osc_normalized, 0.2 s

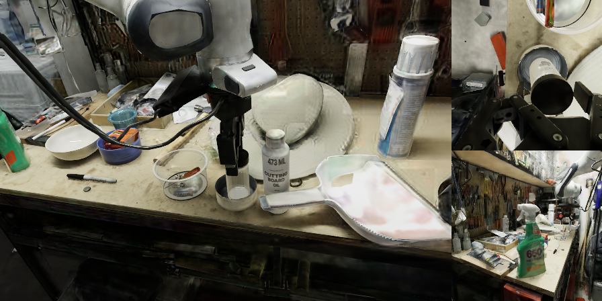R 443 -486 93, 1 -1 -100, 100 10 1, 68. Camera -25 -627 449, 79 27 -56, 27 -96 -8

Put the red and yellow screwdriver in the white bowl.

[-0.002, 0.001, 0.021, 0.000, 0.000, 0.000, -0.55]
